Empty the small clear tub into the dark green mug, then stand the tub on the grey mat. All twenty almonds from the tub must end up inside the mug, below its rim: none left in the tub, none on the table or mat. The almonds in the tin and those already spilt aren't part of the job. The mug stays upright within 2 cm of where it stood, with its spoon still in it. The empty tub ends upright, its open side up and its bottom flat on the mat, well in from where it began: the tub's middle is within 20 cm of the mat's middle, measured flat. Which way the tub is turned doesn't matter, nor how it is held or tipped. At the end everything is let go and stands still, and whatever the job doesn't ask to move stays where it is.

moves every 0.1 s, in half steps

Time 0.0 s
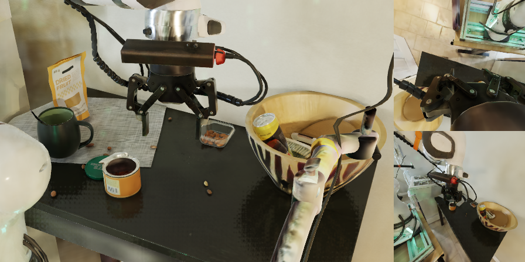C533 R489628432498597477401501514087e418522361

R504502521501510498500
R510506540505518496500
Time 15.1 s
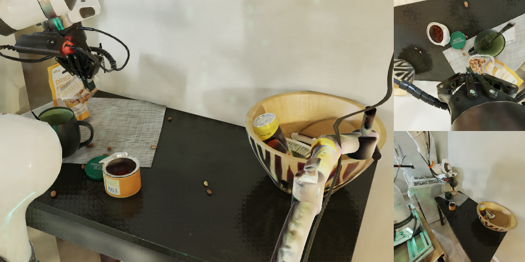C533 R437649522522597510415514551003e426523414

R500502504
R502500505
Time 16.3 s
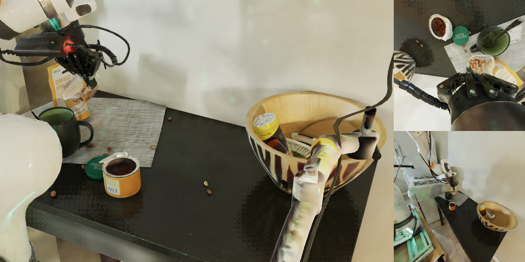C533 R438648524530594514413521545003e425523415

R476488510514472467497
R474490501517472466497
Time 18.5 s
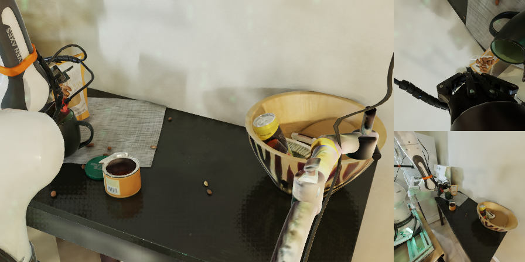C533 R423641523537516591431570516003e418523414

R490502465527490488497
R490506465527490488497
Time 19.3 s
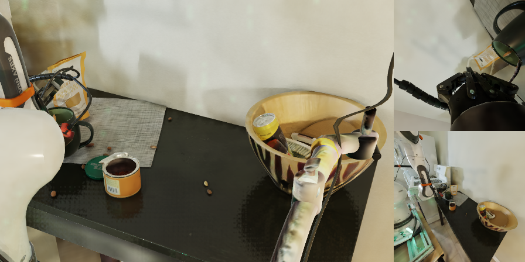C533 R420641518530489595436571529003e413532429

R501506478510496494497
R504502481505498496497
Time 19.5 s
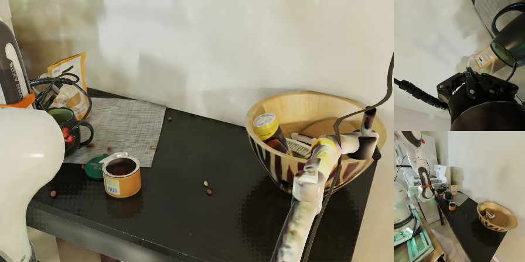C533 R420642517529487595436571529003e412534432

R505496487
R504492489
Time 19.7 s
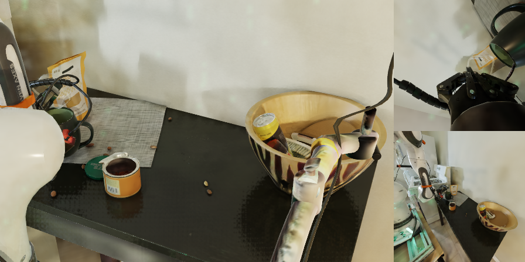C533 R419643517528486595436571529003e412534433

R506492490
R506494490
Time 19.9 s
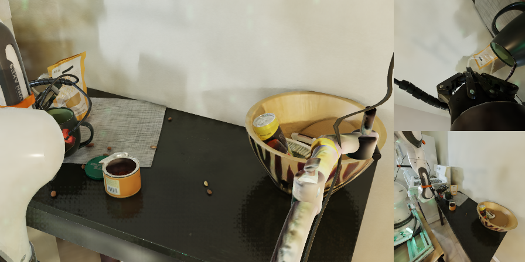C533 R419642517528486595436571530003e412534433

R506496490
R505498491
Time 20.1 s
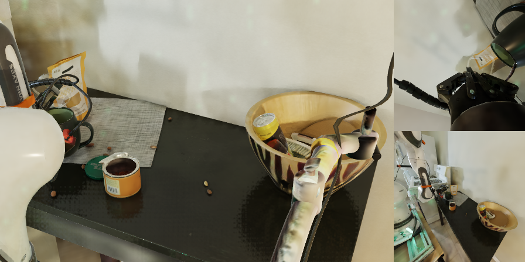C533 R420642516528485595437571530003e412534433

R503498495
R502498497
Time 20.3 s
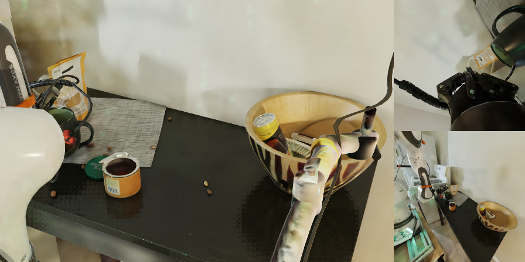C533 R420642516528485595437572530003e411534433

hold
hold
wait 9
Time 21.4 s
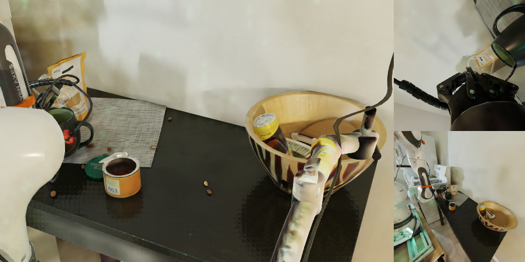C533 R420642516528485595437571530003e411534432

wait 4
R503498502491506504497
R506494506482514508497
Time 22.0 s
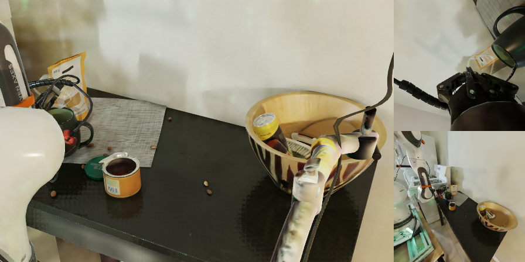C533 R421642515530487594437571530003e412533431

R514492512463524516497
R517482519451532523497
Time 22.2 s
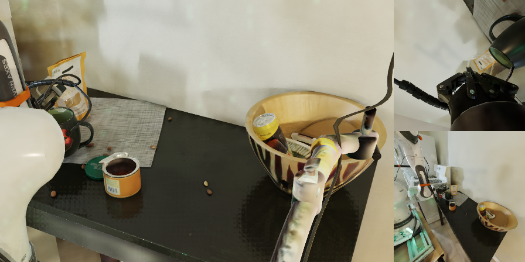C533 R422644515537497593435571528003e413530426

R523476529443536528497
R532470534442536530497
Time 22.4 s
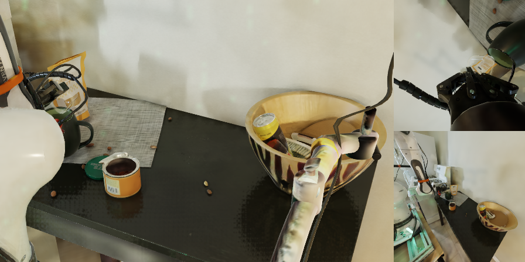C533 R424643516546513588432569525003e415525416

R539476538442536534497
R545488539441536536497
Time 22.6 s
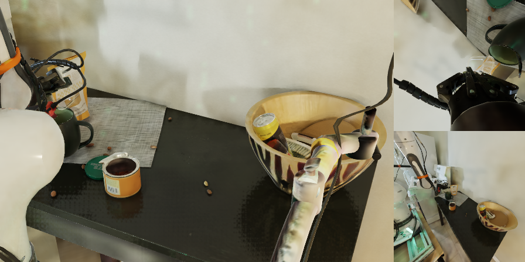C533 R426641518552530580428565523003e418521408

R551504544444536540497
R553514548444534542497
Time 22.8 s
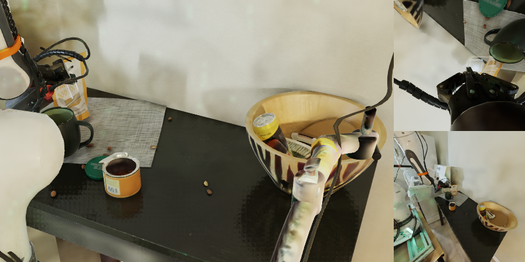C533 R430641519556546569423560523003e420520405

R557526555448534544497
R558536555450532548497
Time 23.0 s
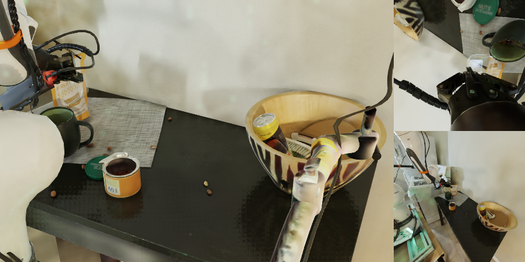C533 R433641521556561556418552525003e422520405

R558546560454532550497
R559560563455532553497
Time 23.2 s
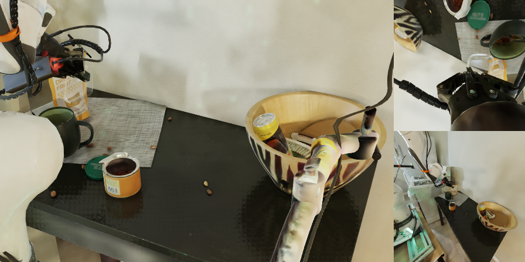C533 R436642523553571546415546527003e423521406

R561572564458532554497
R560580565462530556497
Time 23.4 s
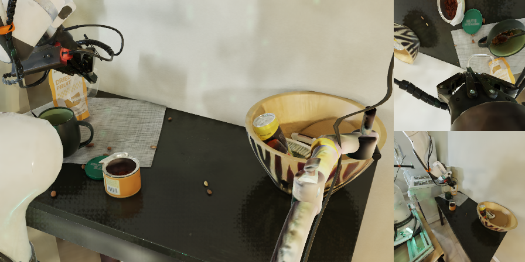C533 R440645525543585530412533534003e425522412

R560590565468530558497
R558596564471530560497
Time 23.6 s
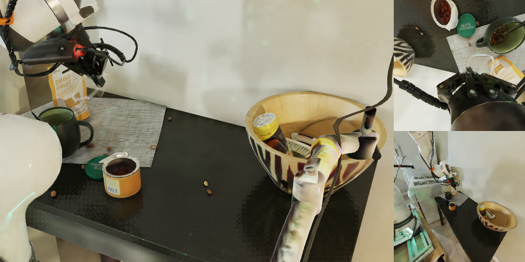C533 R443650528531593520411521541003e427525418

R553604562475530562497
R548610557477532562497
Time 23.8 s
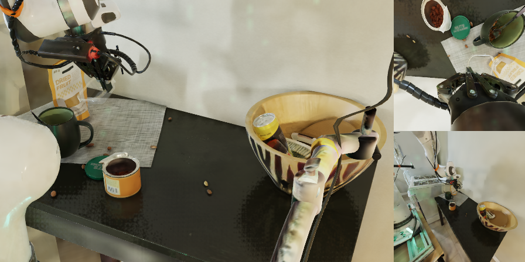C533 R446654530521597514412512546003e429527422

R543618549478532563497
R537624544482532565497
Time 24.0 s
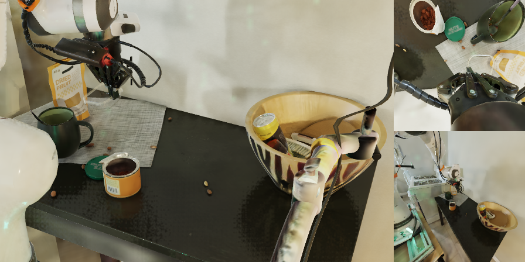C533 R449661533506599509416500555003e434531429

R530626540485524556497
R526626535489518544497
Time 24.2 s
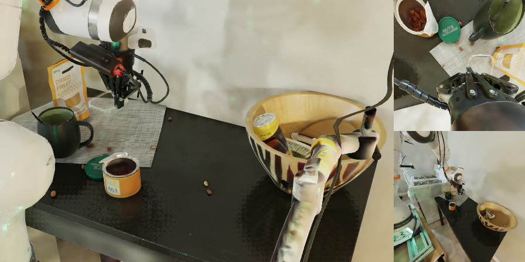C533 R451670535489599506424488563003e441537435

R518614529493508528497
R510604524495502518497
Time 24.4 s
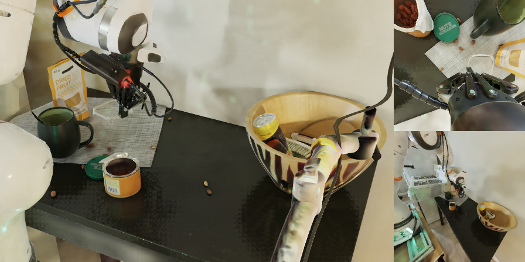C533 R452678536483598504427484566003e445542440

R507580520497498510497
R507562520500496504497
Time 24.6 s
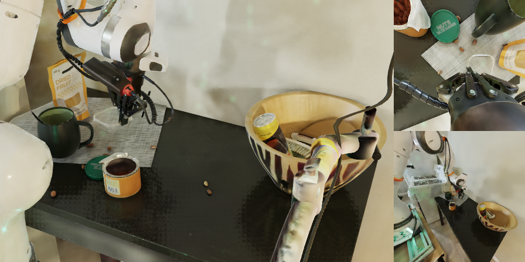C533 R452682536482598503427484567003e446545442

R510542519
R514530517
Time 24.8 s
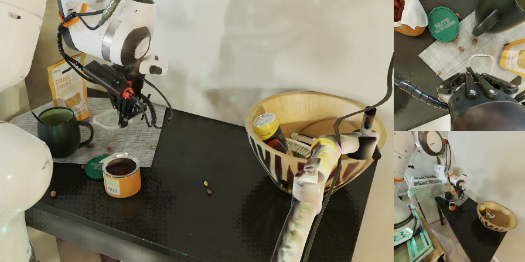C533 R451684537481598503428484567003e447547443

R513522514
R514520512
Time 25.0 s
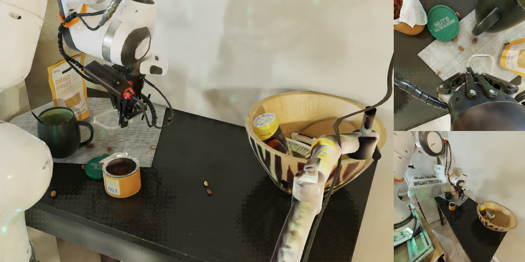C533 R452685537481598504427483566003e447547444

R513520510
R512518507
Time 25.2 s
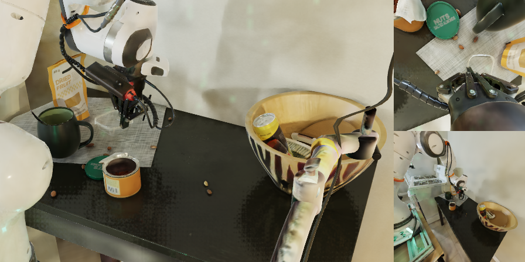C533 R452686538481598504427483566003e448549444

R510512503
R504504500
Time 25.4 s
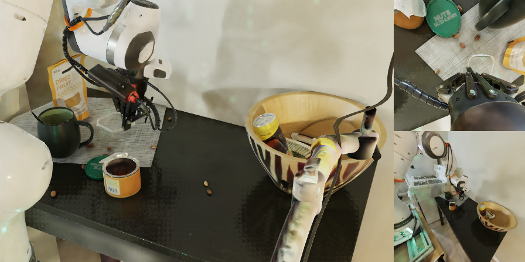C533 R453687538480598504426483565003e449550445

hold
R497496496
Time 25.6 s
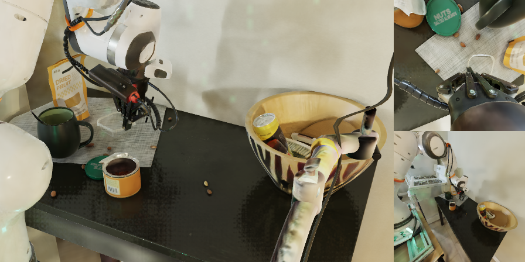C533 R453687539480598504426482565003e449550445

R497496496
R497496496
